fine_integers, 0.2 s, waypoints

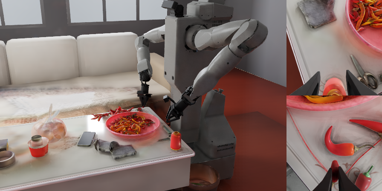R 263 -156 62, 20 32 -93, 77 -64 -6, 9. L 309 368 183, 57 -28 -77, -42 -91 1, 38. Camera 969 1758 886, -32 -88 -34, -94 34 0
26299,-15567,6210,-26241,-12075,-4743,912,30933,36768,18304,27540,-6096,9831,3751

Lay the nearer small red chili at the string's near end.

25931,-15994,4673,-26267,-11995,-4679,678,30905,36788,18291,27543,-6090,9828,3816
